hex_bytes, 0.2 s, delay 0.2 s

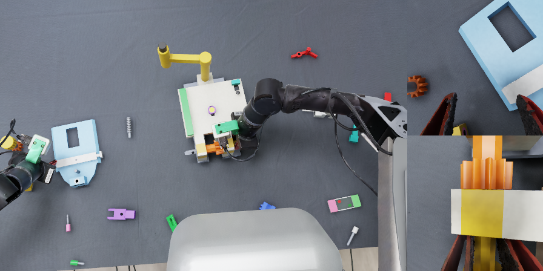R 92 964 240, -26 94 -23, -19 19 96, 18. L -442 968 194, -3 86 50, 91 23 -35, 55. Camera 1035, 0 97 26, 100 0 0

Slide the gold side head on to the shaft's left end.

800800800800800800D6973D6EC7A083E79B6B2702
